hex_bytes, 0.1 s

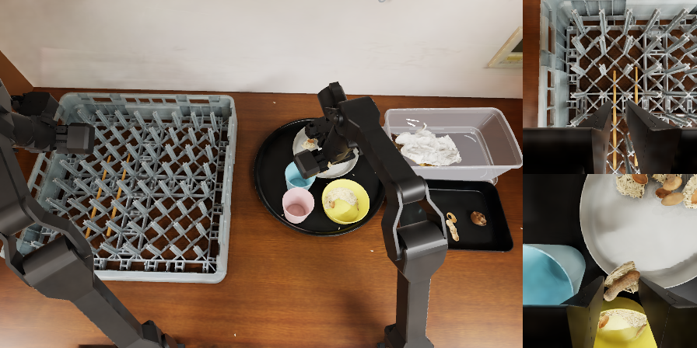R 162 728 386, -5 100 8, 90 1 43, 30. L -438 605 376, 0 92 38, 100 1 -3, 13. Camera 805, -1 90 44, 100 1 0

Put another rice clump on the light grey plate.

86D7EB82780B83290EB9B800800800800800800D7E
